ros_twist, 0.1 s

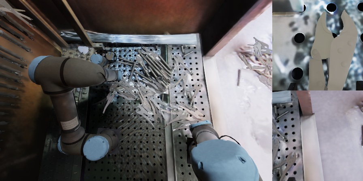R 375 -548 549, 48 -1 -88, 0 -100 1, 87. L 662 456 9, 42 5 -91, 12 -99 0, 78. Camera 171 93 985, 24 6 -97, 10 -99 -4

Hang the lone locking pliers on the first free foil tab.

right_twist: {linear: {x: 0.000, y: 0.000, z: 0.000}, angular: {x: 0.00, y: 0.00, z: 0.00}}
right_gripper: {position: 0.087}
left_twist: {linear: {x: -0.001, y: -0.001, z: 0.011}, angular: {x: 0.00, y: 0.00, z: 0.00}}
left_gripper: {position: 0.078}
